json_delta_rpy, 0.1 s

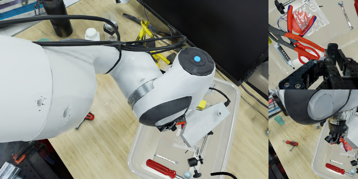R 553 -209 132, 1 -2 -100, -99 16 -1, 17. Camera 309 -282 813, 33 32 -89, 69 -72 0

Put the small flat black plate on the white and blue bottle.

{"arm": {"position": {"x": 3.9, "y": 17.3, "z": 12.5}, "rotation": {"roll": -0.1, "pitch": 0.0, "yaw": -2.5}, "grip": 0.00}}
